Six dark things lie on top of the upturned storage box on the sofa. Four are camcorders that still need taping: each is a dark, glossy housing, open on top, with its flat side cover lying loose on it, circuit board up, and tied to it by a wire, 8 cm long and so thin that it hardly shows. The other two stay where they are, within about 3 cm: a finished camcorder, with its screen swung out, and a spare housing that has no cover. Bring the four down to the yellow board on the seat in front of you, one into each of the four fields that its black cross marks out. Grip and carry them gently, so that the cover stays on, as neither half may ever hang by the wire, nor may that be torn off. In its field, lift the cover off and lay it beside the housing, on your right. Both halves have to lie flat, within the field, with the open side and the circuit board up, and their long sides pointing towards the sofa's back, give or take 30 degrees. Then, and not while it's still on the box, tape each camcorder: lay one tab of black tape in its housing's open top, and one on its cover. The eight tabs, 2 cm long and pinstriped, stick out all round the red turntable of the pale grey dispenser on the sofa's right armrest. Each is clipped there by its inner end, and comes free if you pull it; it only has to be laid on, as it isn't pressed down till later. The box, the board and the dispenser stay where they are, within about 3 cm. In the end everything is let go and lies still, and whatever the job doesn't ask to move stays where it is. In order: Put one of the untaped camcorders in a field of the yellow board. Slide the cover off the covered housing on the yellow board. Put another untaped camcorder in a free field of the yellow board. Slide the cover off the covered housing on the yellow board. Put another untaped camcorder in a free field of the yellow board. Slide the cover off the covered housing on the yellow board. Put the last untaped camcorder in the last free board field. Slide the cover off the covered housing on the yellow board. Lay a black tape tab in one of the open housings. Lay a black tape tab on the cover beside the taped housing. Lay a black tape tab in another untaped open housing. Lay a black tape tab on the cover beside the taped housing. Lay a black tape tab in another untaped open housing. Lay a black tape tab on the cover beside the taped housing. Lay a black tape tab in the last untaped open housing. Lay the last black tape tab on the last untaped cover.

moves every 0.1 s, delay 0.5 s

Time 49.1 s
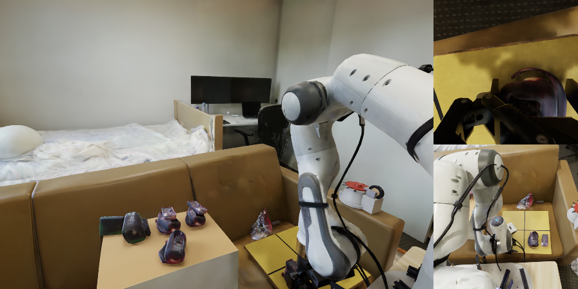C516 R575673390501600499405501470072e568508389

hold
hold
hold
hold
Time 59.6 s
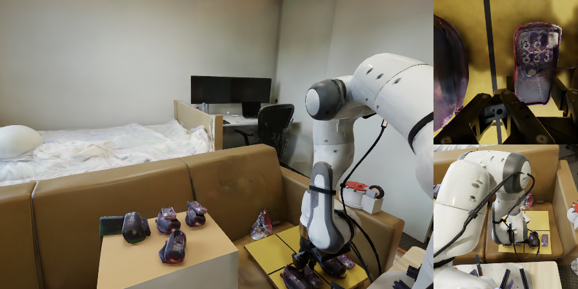C516 R586673413500600500407500463045e587506394

R500461498
R499440498
R493422498
R489410497497498500500
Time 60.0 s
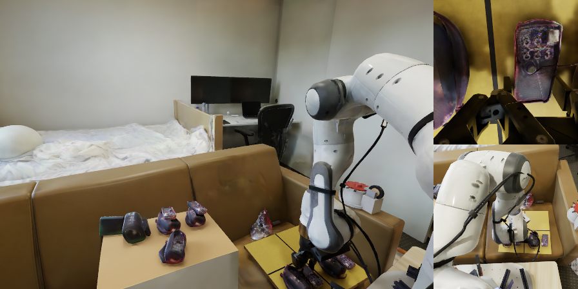C516 R586673414500600501407500463048e587503393

R490428492496498500500
R486427491496497500500
R484427491496497500500
R478422493496497501500
R475417495497496500500
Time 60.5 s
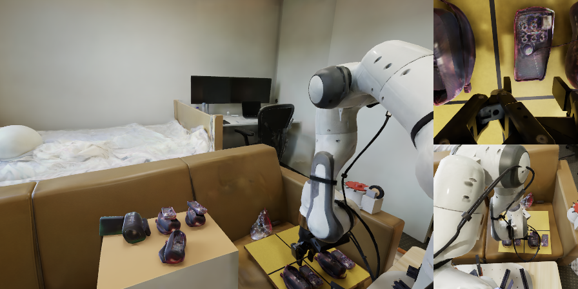C516 R584660417500600503407501463048e588493390

R473415496498496500500
R471417494498496499500
R466423492498496499500
R463428491498495498500
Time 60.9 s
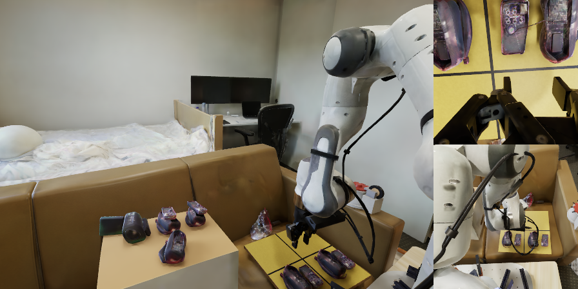C516 R577642419498600501407499463048e592476381

R457436490498495498500
R454442490498495498500
R456455491498495498500
R460465494498495498500
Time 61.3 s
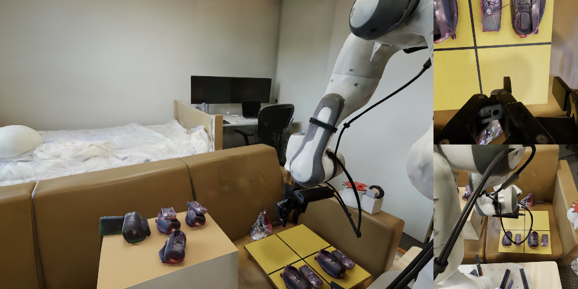C516 R562618422496600500408496461048e595461367

R463474495498496498500
R475482496498498498500
R473486496
R469489495499499498500
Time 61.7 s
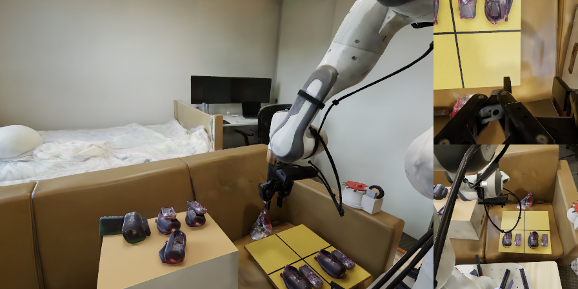C516 R547604421495600499409495459048e593454358

R461491495
R468493495498498498500
R467497496498498498500
R466499497498498498500
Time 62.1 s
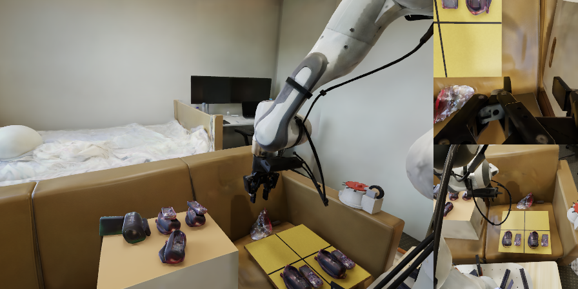C516 R536599420495600499410495456048e590452355

R460501498498498498500
R469501498499498498500
R467501499499498498500
R466501499499498498500
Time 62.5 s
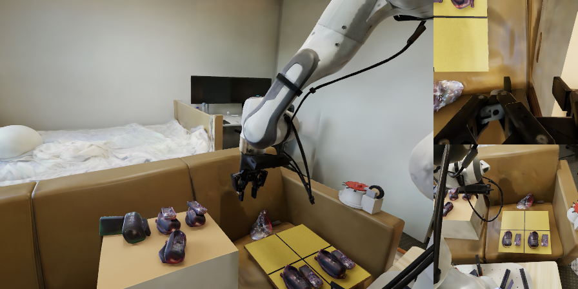C516 R525596418494600499411494455048e586453355

R461501499499497497500
R469501500499497497500e483510508
R467501500499498497500e481512508
R465501501500498497500
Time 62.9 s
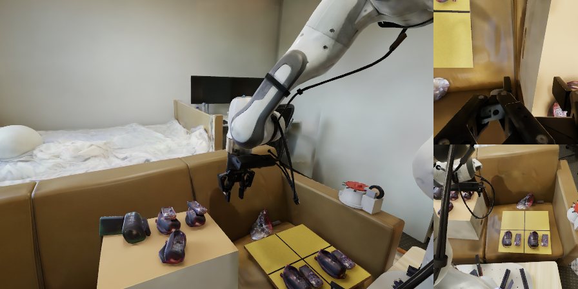C516 R512597417493600498411493455048e582456358

R460501500500498498500
R470501501500498497500
R469501502500498497500
R468501503500498497500
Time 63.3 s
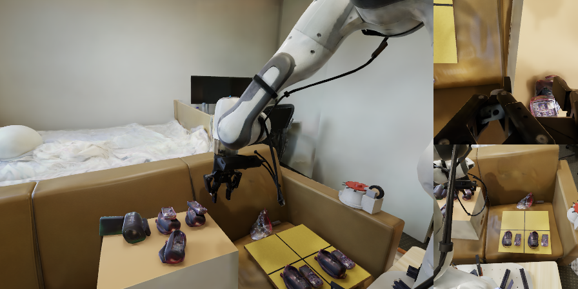C516 R501597416493600497412492453048e578459361

R462501504500498497500
R470502504500498497500
R468502504500498497500
R468503504500498497500
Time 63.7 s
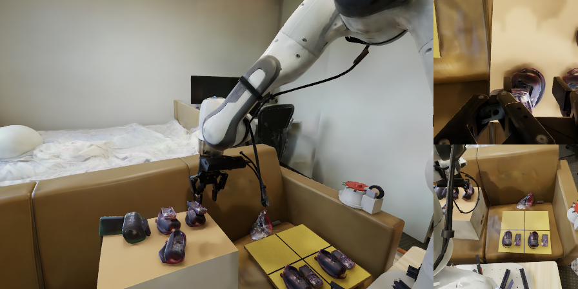C516 R489597414492600497412491453048e572462362

R468502504501499497500
R470502504501499497500
R481501505501499496500
R486501506501499496500
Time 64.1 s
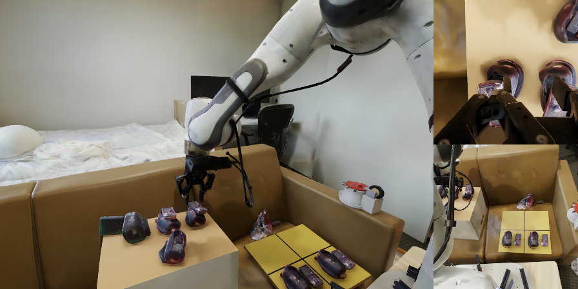C516 R478597413492600496413490452048e567467364

R489500507501499496500
R490500507501499497500
R491499506501499497500
R493500505502499497500
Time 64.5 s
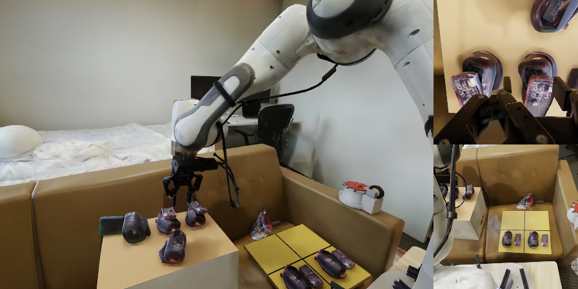C516 R467598411491599495413490451048e562471366

R494499505502499496500
R495499505502498496500
R495499505501498496500
R497499505501499496500
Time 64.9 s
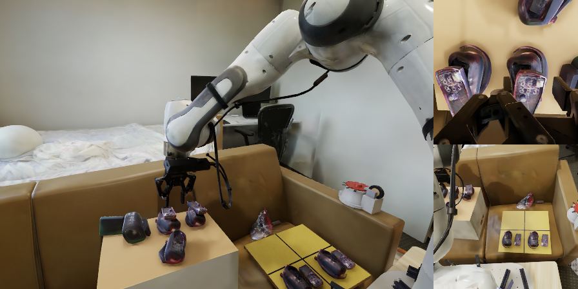C516 R462598412491599495413489451048e559474367

R500499506501499497500
R503499506501499497500
R505499506502499497500
R506498505502499496500
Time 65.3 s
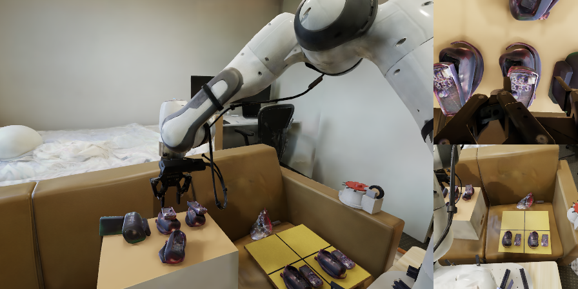C516 R459598411491599495414490451048e557476367

R506498505502499496500
R505498504501499497500
R503499503
R502500501
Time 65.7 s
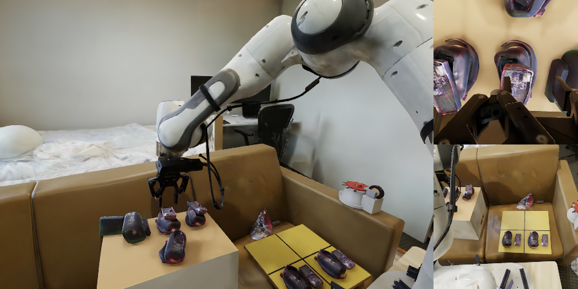C516 R458599411491599495414490451048e556477367

hold
hold
hold
hold
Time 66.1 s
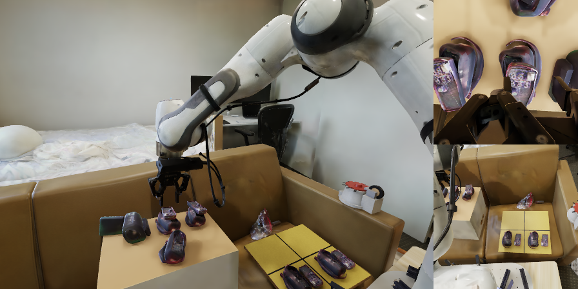C516 R459598413494600496414493450048e556477367

R500505498499500500537
R500510497498500499537
R500521494494500497534
R500530493492499496526
R498539493492499497517
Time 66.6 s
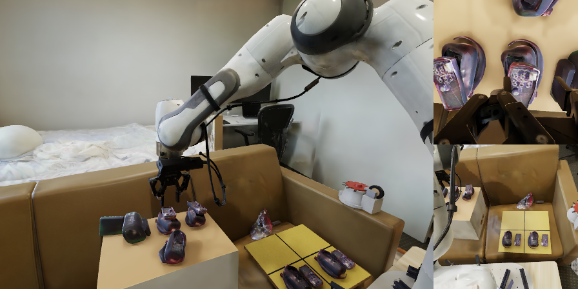C516 R459598413494600496414493450048e556477367

R496542494494499498509
R495538495495499500500
R495532496497498500500
R494524498
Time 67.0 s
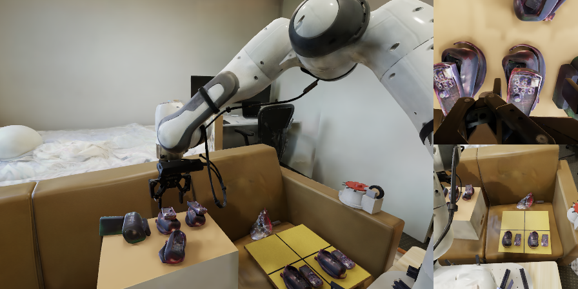C516 R460603411498600493414495450077e555480368

R494519500
R494515501500498502500
R495510502500498503500
R495509502501498503500
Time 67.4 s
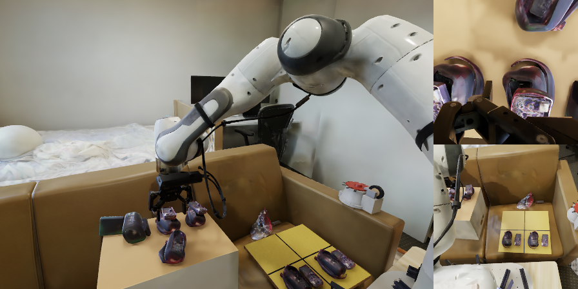C516 R461616409501599487413495451085e551488371

R495508502501498503500
R495509502501498503500
R495510502501498503500
R495511502501499503500
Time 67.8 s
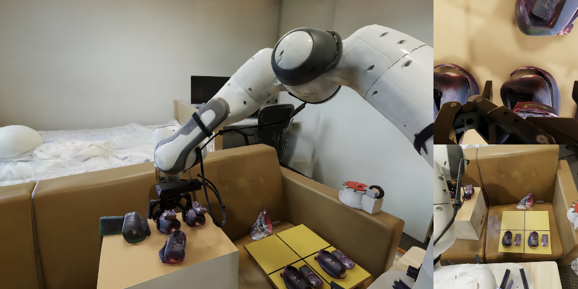C516 R461620408502599486413495451085e550491372

R495508502501499503500
R494505502501499503500
R494503502501499503500
R494501503501499503500
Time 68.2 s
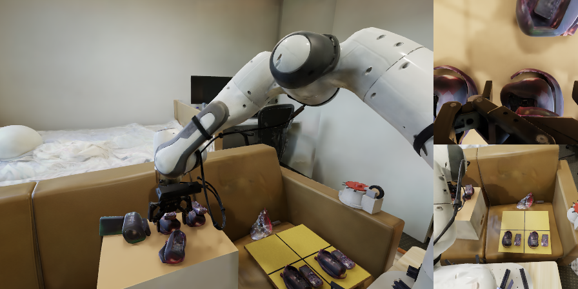C516 R461622408502599486413495450085e549493372

R495501503501499503500
R495501503501499503500
R497501502500499503500
hold
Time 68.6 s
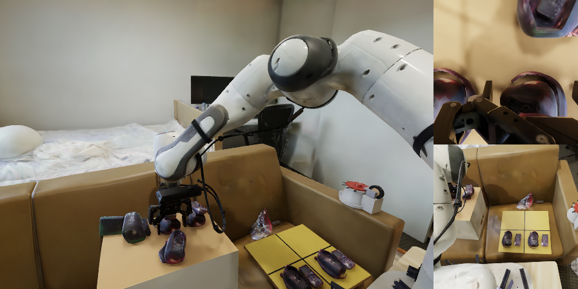C516 R461624407502599486413495450085e549494372

hold
hold
hold
R501499498
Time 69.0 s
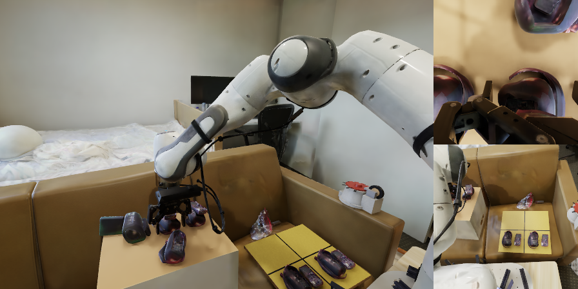C516 R459624408501599487413494450085e549494372

R501499498
R501499498
R501499498
R501499497
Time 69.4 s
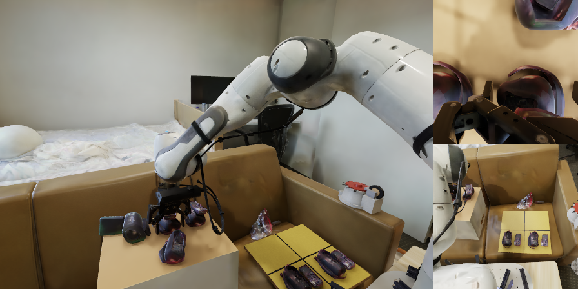C516 R459625408500599487414493449085e549494373

R500499497
R500499497
R500499498
R500499499
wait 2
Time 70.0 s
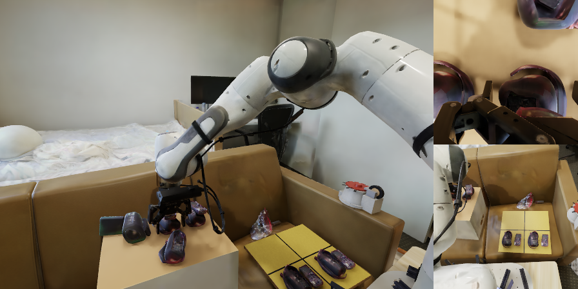C516 R459625408500599487414493450085e549494373

R500499500500500500460
R500499500500500500460
R501499500500500500460
R500499499500500500460
R500499499501500500460
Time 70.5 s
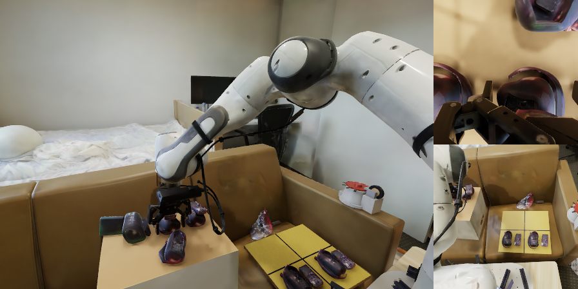C516 R459625408499599486414493450085e549494373

R500499499501500499460
R500493500
R500487501
R501472503
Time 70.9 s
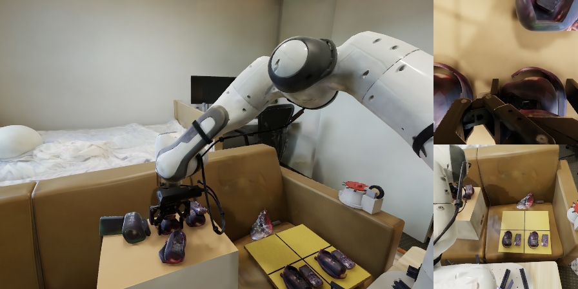C516 R459625408499599486414492450072e549494373

R502459505
R506447507
R510441507
R521447509
R530455510
